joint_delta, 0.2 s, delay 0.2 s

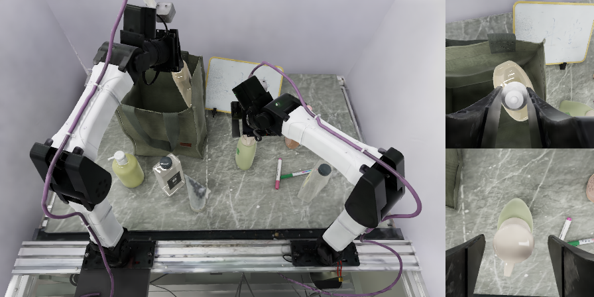R joints 40 97 86 -48 20 30, 338 -81 185, 59 4 -81, 7 -100 -1, 78. L joints -17 103 112 -41 4 -8, 472 141 332, 79 -33 -52, -29 -95 16, 31. Camera -126 34 852, 51 -4 -86, -1 -100 4

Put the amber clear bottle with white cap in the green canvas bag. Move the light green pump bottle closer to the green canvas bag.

R479516657355485482500 L501519469515518513469
